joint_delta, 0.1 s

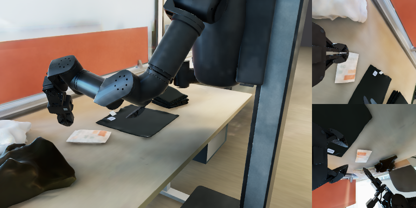R joints -9 -20 43 -103 63 -5 38, 418 98 92, 48 67 -56, 48 34 81, 72. L joints -22 31 -9 -85 -22 42 -71, 533 305 78, 33 -42 -85, -79 -61 0, 0. Camera -327 952 544, 51 -79 -35, -84 -55 0

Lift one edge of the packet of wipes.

R480515515530511489490501 L489496490518497492502500
